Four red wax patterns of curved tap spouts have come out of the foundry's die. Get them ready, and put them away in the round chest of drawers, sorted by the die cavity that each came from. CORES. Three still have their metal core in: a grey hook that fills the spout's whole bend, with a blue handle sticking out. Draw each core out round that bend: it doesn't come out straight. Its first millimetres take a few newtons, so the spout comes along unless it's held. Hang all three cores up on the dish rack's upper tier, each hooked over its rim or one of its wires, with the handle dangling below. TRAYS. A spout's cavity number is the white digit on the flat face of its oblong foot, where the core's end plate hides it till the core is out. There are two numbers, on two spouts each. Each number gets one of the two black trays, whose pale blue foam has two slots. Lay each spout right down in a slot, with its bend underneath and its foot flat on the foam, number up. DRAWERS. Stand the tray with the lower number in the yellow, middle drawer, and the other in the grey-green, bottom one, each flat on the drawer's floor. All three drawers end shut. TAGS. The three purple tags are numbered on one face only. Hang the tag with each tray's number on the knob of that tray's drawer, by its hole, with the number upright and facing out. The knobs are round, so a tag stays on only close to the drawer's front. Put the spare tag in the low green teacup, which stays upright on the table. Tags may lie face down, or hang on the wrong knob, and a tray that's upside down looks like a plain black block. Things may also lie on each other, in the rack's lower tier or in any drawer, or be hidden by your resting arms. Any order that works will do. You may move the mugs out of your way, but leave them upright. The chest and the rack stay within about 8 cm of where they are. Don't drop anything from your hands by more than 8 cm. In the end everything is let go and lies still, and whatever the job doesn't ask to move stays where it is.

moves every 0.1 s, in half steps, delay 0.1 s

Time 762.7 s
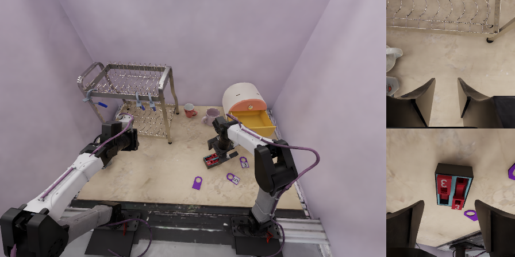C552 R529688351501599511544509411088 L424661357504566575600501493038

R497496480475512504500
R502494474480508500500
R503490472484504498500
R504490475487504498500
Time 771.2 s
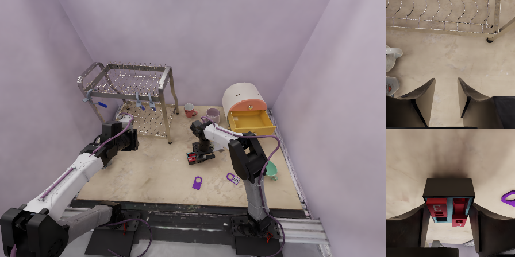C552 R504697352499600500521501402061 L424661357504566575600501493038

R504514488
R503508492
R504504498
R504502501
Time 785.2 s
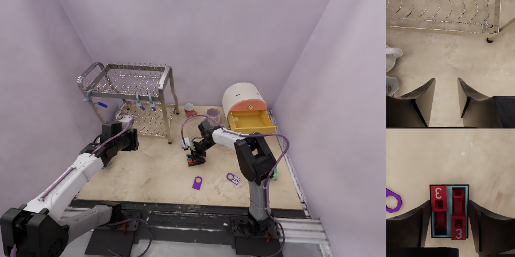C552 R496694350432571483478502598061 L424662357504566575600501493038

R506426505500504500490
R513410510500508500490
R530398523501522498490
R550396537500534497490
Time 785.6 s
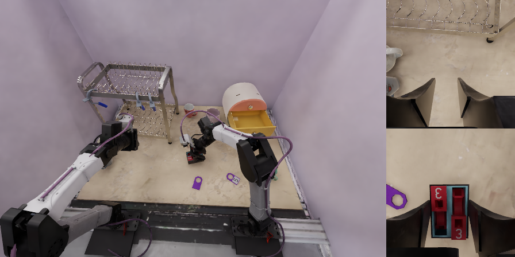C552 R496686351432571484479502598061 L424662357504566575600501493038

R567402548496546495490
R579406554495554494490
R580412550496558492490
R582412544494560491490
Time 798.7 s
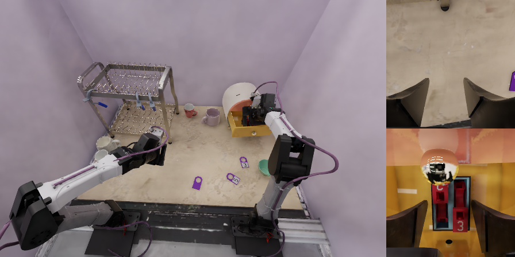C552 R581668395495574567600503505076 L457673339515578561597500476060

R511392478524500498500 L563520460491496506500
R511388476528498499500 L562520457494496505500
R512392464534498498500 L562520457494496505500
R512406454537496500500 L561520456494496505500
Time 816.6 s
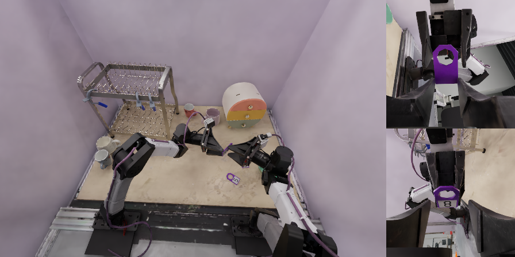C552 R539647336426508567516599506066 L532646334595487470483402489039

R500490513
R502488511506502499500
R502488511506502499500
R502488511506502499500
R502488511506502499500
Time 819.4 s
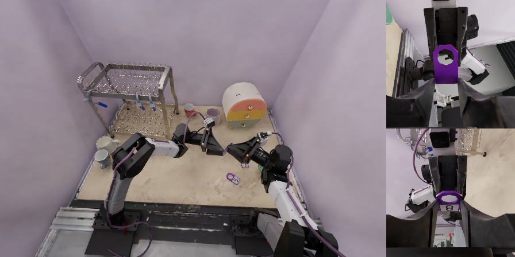C552 R539645338427507568517598508039 L532645334595487471483402489039

R500500497500498500491
R500502497500498500491
R498500499
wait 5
L498502499500500500518
L498502499500500500518
L500502500500500500515
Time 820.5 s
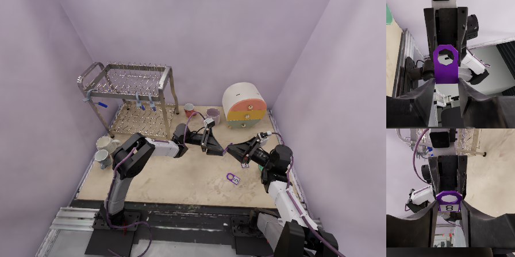C552 R539645338427507568517598508039 L532645334595487471483402489047

hold
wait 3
L477504508
L454508518500498500500
L436510519
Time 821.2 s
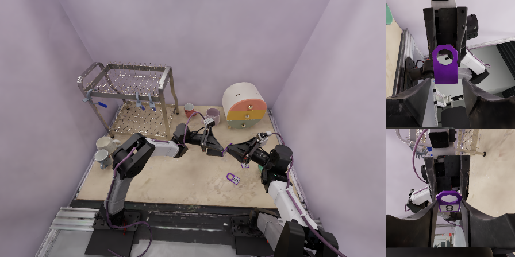C552 R539646338427507568517598507039 L532646334595487471483402489055

L420506523
R513514520508506489490 L416484515516494505500
R524530541514512478490 L416468502530490510500
R540544560521518468490 L411454488542486517500
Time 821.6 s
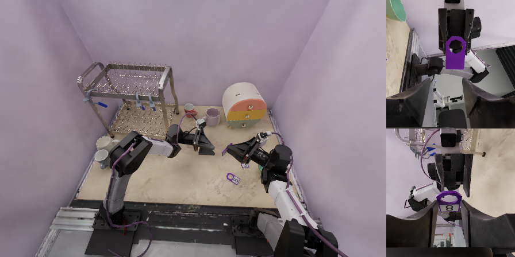C552 R539647339427508568518598507039 L522652339597491476489401491055

R550544573527524460490 L406442485551484518500
R544520561528520466490 L430464487541488516500
R549514564533522462490 L427496490533486522500
R556516572536524459490 L426520492528484529500
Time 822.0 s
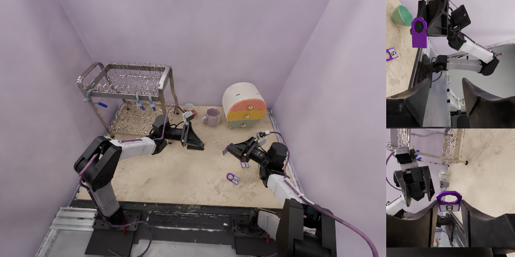C552 R543656346432515572532594511039 L509640338599501484496406466055

R549512562531520466490 L436526492518486526500
R555516566529522462490 L424504495526484525500
R558514569531524458490 L418494496534484525500
R567518580536526452490 L402494497534480531500
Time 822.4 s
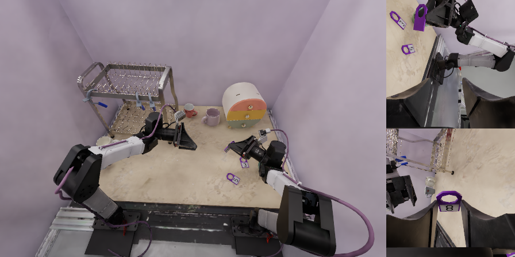C552 R547661352438518577545588516039 L501642339599513493509409459055

R571526586534528451490 L395488496538478533500
R558512566530522460490 L423492492528486526500
R558504566531522458490 L425492494527486528500
R561500568532522457490 L422488497528486529500
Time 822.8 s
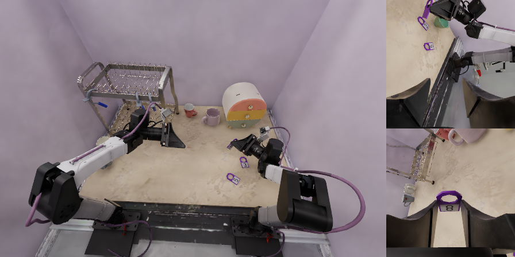C552 R554669361448522583562576519039 L488641339596527507526419447055

R554496561529520464490 L431486498525488524500
R556504562528520463490 L424470495532488524500
R555504564530520460490 L419466492532490527500
R547496558528518463490 L430474493528492523500
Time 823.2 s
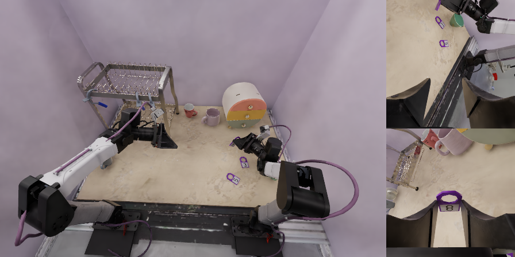C552 R559673367457522587574564520039 L478640340591538518540430442055

R552500561529520462490 L422470491528490526500
R553498562530520460490 L418474486530490527500
R550492557526518465490 L430476487525492524500
R553498562526520462490 L424470488530490527500
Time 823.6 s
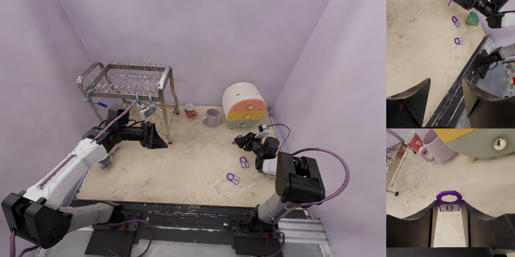C552 R565678374465523591584550520039 L467638340584546529553443437055

R555494564530520457490 L420468487530490530500
R548490559528518463490 L433474490526492525500
R551498558528520463490 L425470486528490526500
R554494561530520460490 L422468484530490530500
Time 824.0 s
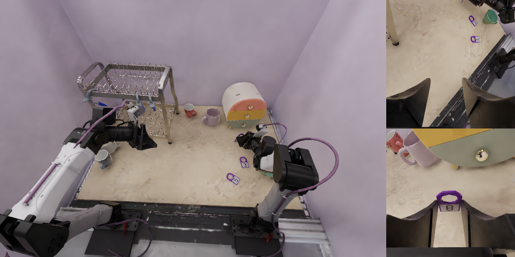C552 R570684381474522594593534517039 L455635339574553541564460434055

R546486555528518466490 L435472486524492525500
R546488552526518465490 L430464487528492529500
R546482549526518465490 L426466485527492530500
R539478544526516472490 L440472487524492525500
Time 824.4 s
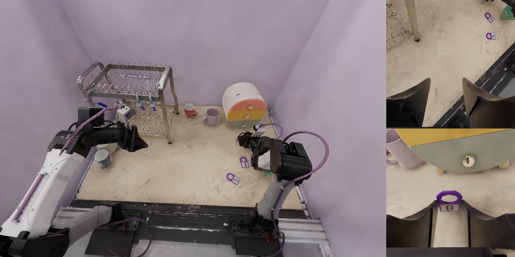C552 R574688386481520596597520515039 L446632339565557550572475435055

R537480538522516477490 L440468483524492525500
R532478531520514480490 L449468482522494524500
R529474532519514482490 L446468485520494523500
R525474526518512486490 L458472489518494519500
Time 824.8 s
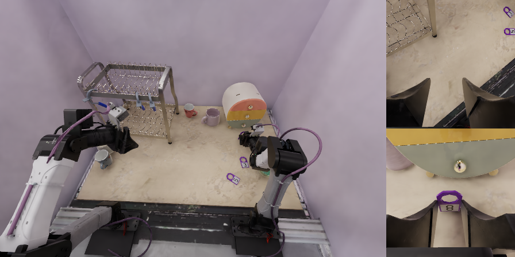C552 R577690390486516598599509512039 L437629337555559559577490437055

R522478527517510488490 L476478489513498512500
R522480527516510489490 L492484491508502506500
R520478533514510491490 L498484493506502502500
R516478532510510493490 L499482494507502500500
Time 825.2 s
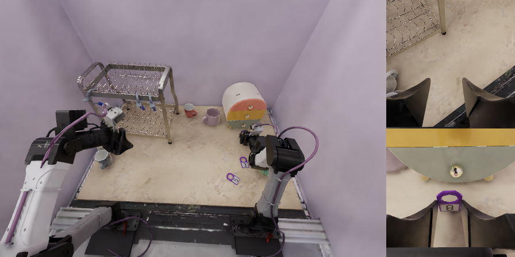C552 R579690393489513598599503511039 L433628337550560562579498438055

R515478526509508494490 L498482496506502499500
R514480525508508496490 L500484497
R515486524506508499490 L501488496
R512492524504508501490 L505494496
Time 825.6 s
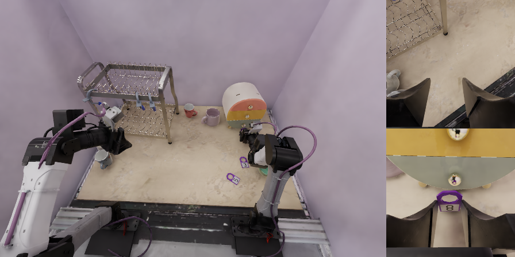C552 R579688396490511599599500510039 L432627337549559564579500439055

R512492521504508501490 L505498496
R511494516502508501490 L507498498
R513494510502508501490 L506500499
R512492507502508501490
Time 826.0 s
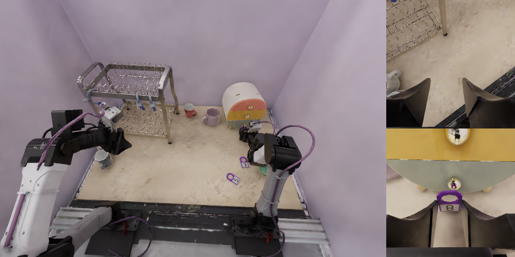C552 R579688398490510599599500510039 L432626336550559564579500438055

R512490507502506501490
R512490507504506501490
R510490507504506501490
R509490504
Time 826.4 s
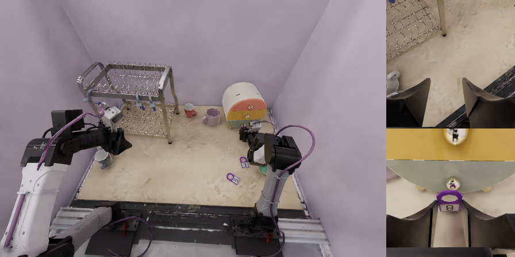C552 R579688398491511599600500509039 L433626336551559563578500438055

R506492502
R503494502
R500494503
R500494503
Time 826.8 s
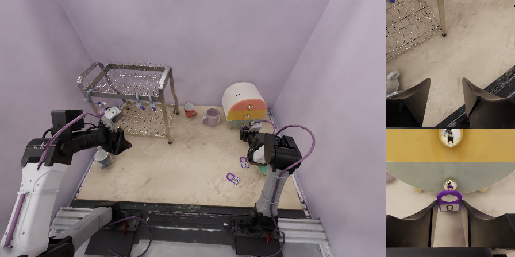C552 R580688399493510599600500507039 L433626336551559563578500438055

R499494502
hold
hold
hold
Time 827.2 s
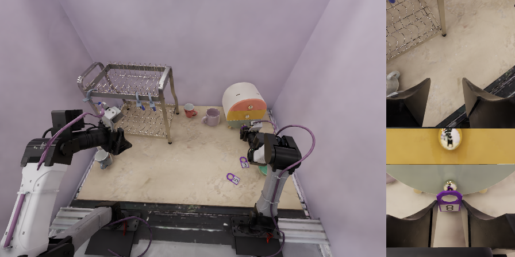C552 R580687399493509599600500507039 L433626336551559563578500438055

hold
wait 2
R499502504
R500500510
R501500516499500502490
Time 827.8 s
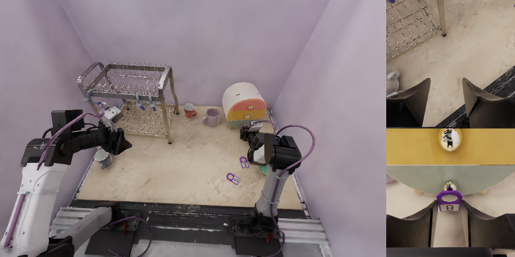C552 R580687399493509599600500507039 L433626336551559563578500438055

R500500517
R499504512
R496512505493500502490
R497516500493500502490
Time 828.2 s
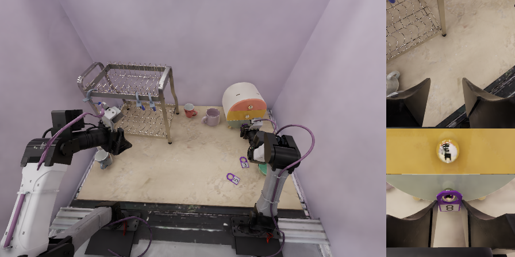C552 R581685402493506600600500507039 L433626336551559563578500438055

R496516499493502502490
R496516499493500502490
R497514498493500502490
R498512499493500502490
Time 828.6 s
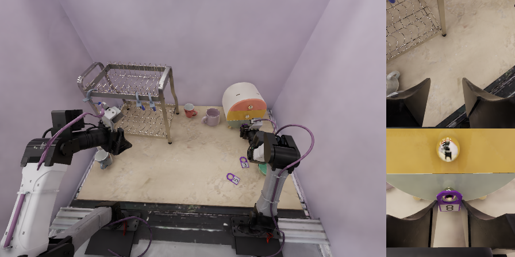C552 R580686402493507600600501507039 L433626336551559563578500438055

R500508500
hold
hold
hold
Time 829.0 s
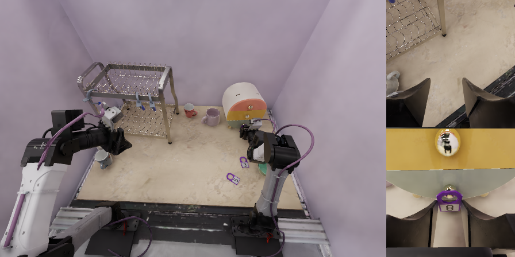C552 R580687402493510599600502507039 L433626336551559563578500438055

R500496500
R500494500
R500494500
R500494500
R500494500
R500494500
R500494500
R500494500
R500494500
R500494500
R500494500
R500496500
R500494500
R500494500
R499496504
R499496512
R498496516
R499496522
R500502520
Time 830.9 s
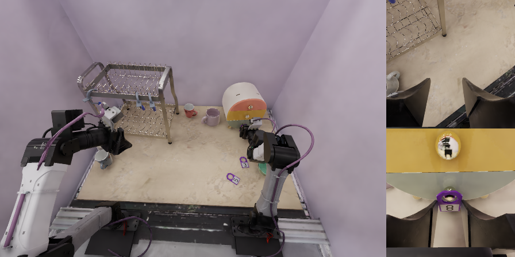C552 R580686403493509599600502507039 L433626336551559563578500438055

R500510520
R499508522
R499506522500502500490
R498504519
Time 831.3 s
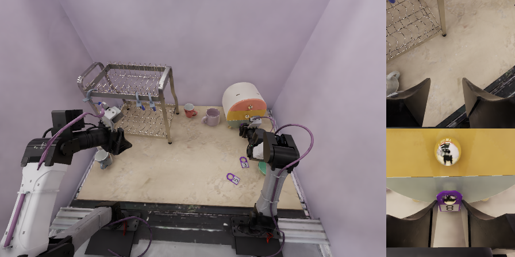C552 R580687405493510599600502507039 L433626336551559563578500438055

R500504517
R501502516
R500502513
R500502510
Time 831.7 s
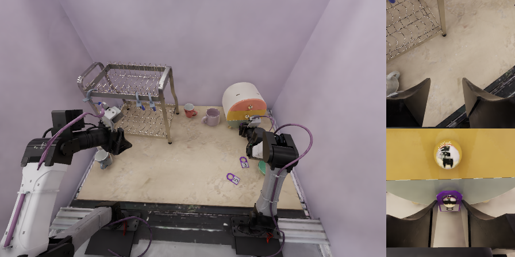C552 R580687406494511599600502506039 L433626336551559563578500438055

R500502510
R500502510
R501502508
R500504503
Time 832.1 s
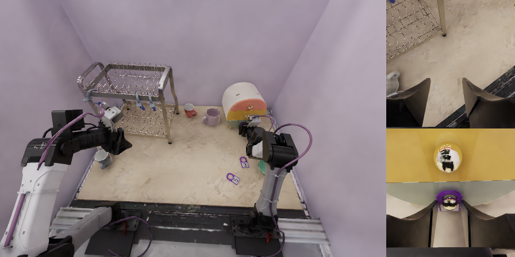C552 R580687407494510599600502506039 L433626336551559563578500438055

R500506500
R501506498
R500500500
hold
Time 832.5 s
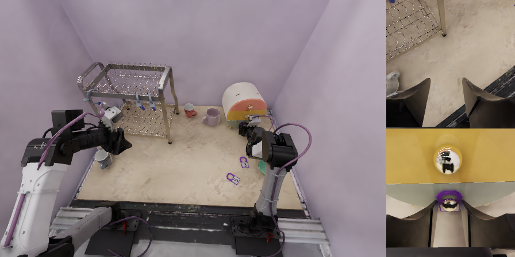C552 R580686407494509599600502506039 L433626336551559563578500438055

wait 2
R500504500
R500506500
R500508500
R500512500
R500512500500500500517
R500510500500500500517
R500510500500500500515
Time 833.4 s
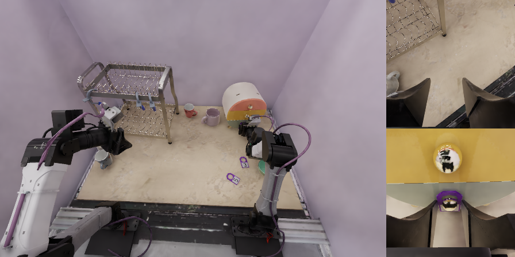C552 R580687407494509599600502506046 L433626336551559563578500438055

R498506499
R498504499
R498506499
R498506499
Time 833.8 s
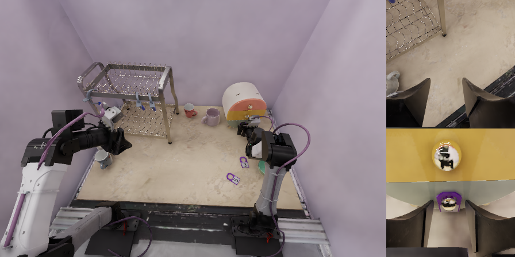C552 R580687407494508599600502506055 L433626336551559563578500438055

R501504486
R500504473
R504502461
R507502450
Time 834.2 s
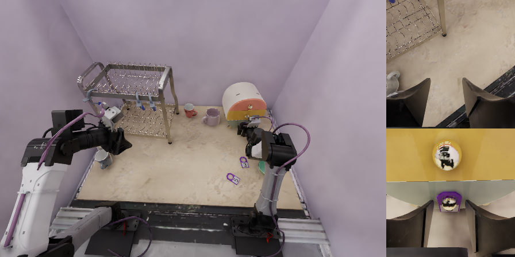C552 R580688406494508599600502506055 L433626336551559563578500438055

R509494454497500500500
R509480462500500500500
R511476478494498501500
R510480490489498502500
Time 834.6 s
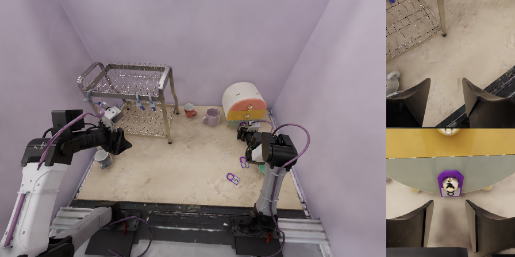C552 R580691401495512599600502505055 L433626336551559563578500438055

R506498499472496504500
R499516504458494506500
R490518500451494506500
R481520486445494506500
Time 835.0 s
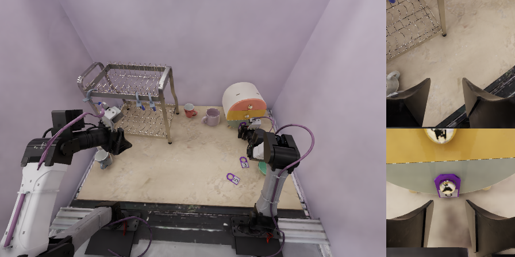C552 R581692403495521598600505504055 L433626336551559563578500438055

R474522458439494504500
R465522444436496502500
R463516430434496498500
R467510420434498495500
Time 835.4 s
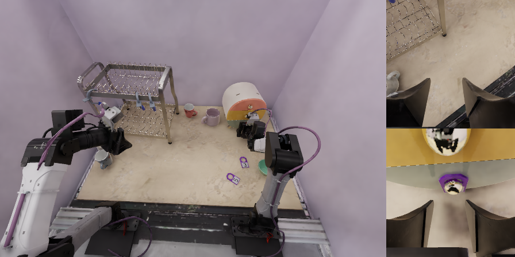C552 R576693401492546588599509505055 L433626336551559563578500438055

R471504408433498492505
R474500398433498492505
R476496392433498490500
R476490389433496490500
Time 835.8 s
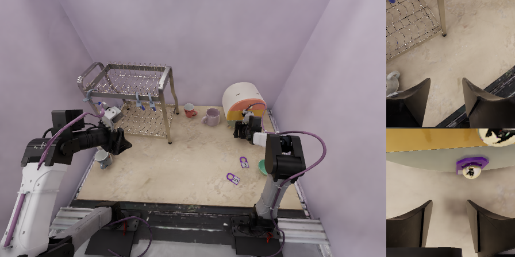C552 R571693393492567573600507504059 L433626336551559563578500438055

R479484389433494490500
R481480386433494490500
R488478383433492490500
R493478380432492491500
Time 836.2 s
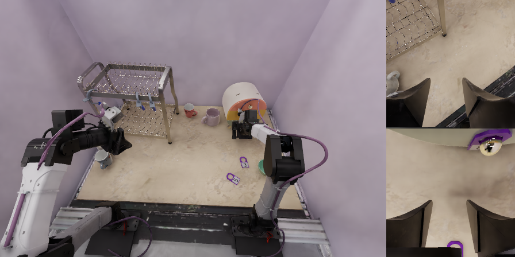C552 R568691385494582556600505504059 L433626336551559563578500438055

R500486370430492493500
R506498362428494493500
R516516352428496493500
R519526354432496494500
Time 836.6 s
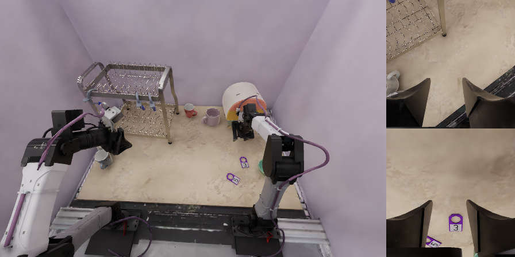C552 R567686376496593537600502505059 L433626336551559563578500438055

R522524364441496496500
R520516390452498497500
R519512402460498497500
R520512407464500498500
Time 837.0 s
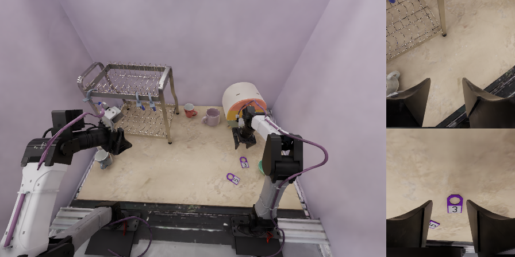C552 R568688365498598519600501506059 L433626336551559563578500438055

R519514412466500499500
R518514413468500499500
R515510416470500500500
R513508420471498498500
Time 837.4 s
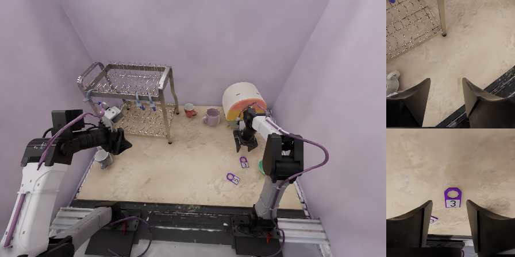C552 R570689360498599513600501506059 L433626336551559563578500438055

R512504421473498500500
R513502422473498500500
R512500424474500501500
R512496431477500500500
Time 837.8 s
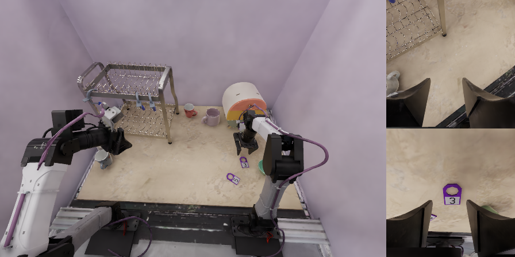C552 R570690357499600508600501506059 L433626336551559563578500438055

R510496437480500500500
R509494442480500500500
R508492443482498501500
R508492443482498501500
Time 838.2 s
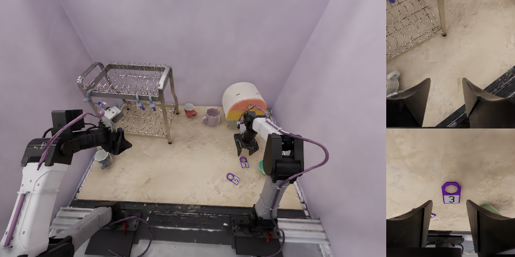C552 R571691356499600506600500506059 L433626336551559563578500438055

R506492449484500501500
R502488461487500500500
R500490477493500500500
R500494490
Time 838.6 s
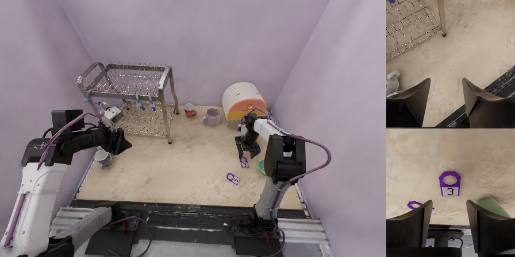C552 R572690350499600500600501506059 L433626336551559563578500438055

hold
hold
hold
R499502504
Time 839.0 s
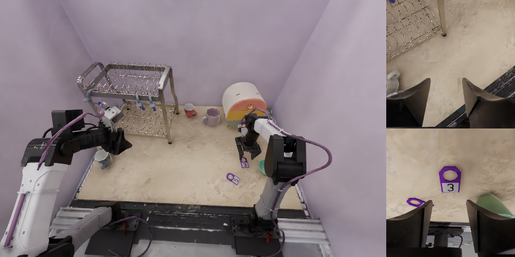C552 R572690349499600499600501506059 L433626336551559563578500438055

R499502504
R499502504
R499502504
R499502504
hold
R501514508503498500500
R502528514506496499500
R504540515506496499500
R502548514506496499500
R503550510
R501550508
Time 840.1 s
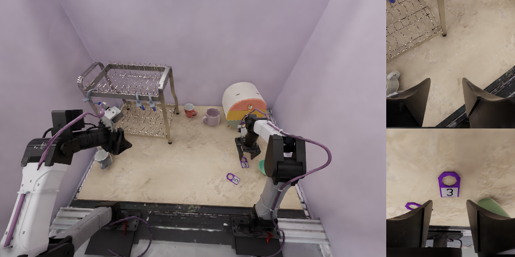C552 R572692350500600501600500507059 L433626336551559563578500438055

R502544507
R501542506
R500538503
R500540500
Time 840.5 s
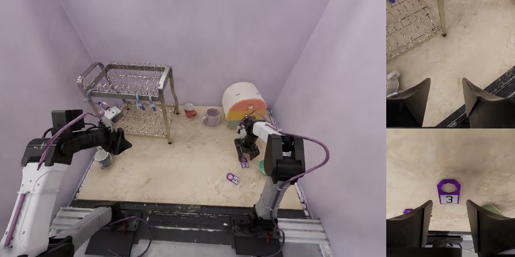C552 R572696350500600503600500507059 L433626336551559563578500438055

R500536500
R499532494494498501500
R498528489493498500500
R497526488492498501500
